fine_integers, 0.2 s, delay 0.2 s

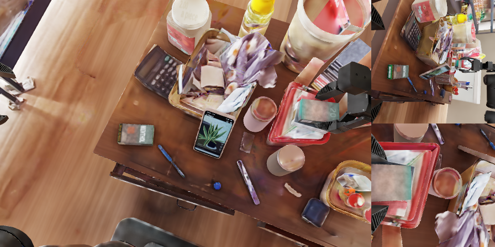R 531 -234 143, -10 41 -91, 97 24 0, 65. L 291 418 205, 32 -88 -34, -94 -35 0, 94. Camera 195 -18 851, 26 10 -96, 36 -93 0
53099,-23370,14330,-17084,-21850,-3819,6461,29056,41838,20457,17582,-12250,12302,9440

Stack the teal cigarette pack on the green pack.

53046,-23376,14318,-17074,-21859,-3803,4861,29049,41828,20450,17580,-12253,12293,9440
